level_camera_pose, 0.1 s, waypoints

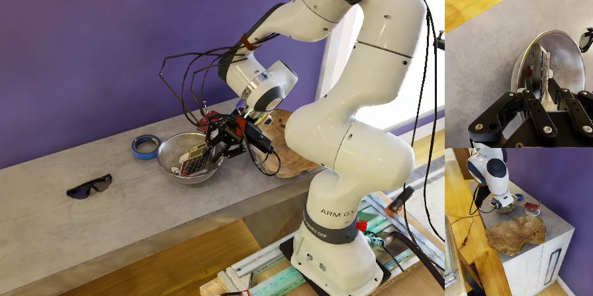R -32 948 976, -61 77 -18, -79 -59 19, 30. Camera 1032, 0 68 73, 100 0 0
R492737494439577482421441519030

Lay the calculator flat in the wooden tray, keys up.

R492737494438577483421441519030
